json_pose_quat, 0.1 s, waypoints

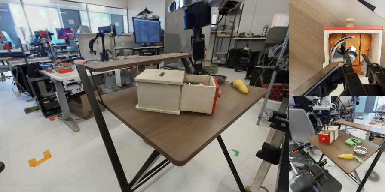R 568 136 139, -13 -7 -99, -49 87 0, 23. Camera 352 560 229, 69 -61 -38, -67 -74 -3
{"arm": {"position": [0.568, 0.136, 0.139], "rotation": [0.071, 0.255, -0.964, 0.020], "gripper": 0.023}}

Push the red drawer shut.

{"arm": {"position": [0.518, 0.111, 0.142], "rotation": [0.011, 0.255, -0.967, 0.003], "gripper": 0.014}}
